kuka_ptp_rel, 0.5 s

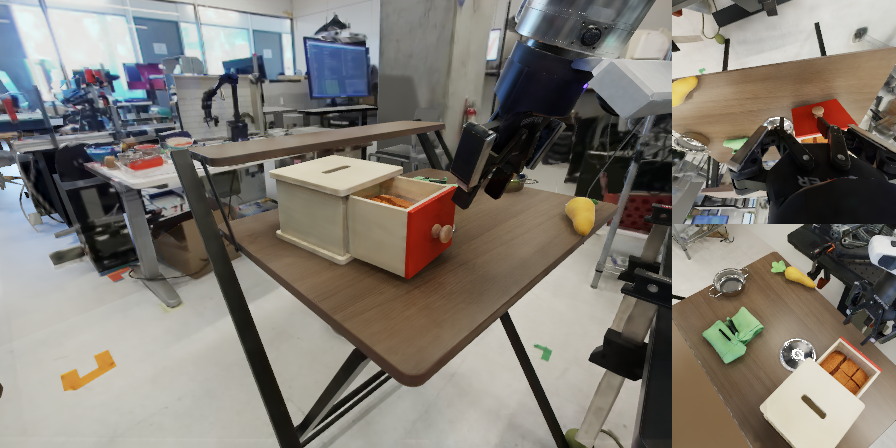R joints 39 21 -24 -140 -46 176 74, 516 167 100, 35 -7 -93, 19 98 0, 61. Camera 352 557 229, 68 -62 -39, -68 -73 -3

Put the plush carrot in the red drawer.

PTP_REL {A1 -8.66, A2 -1.51, A3 3.67, A4 -2.31, A5 9.71, A6 -3.43, A7 -2.64}
GRIP(59.7)
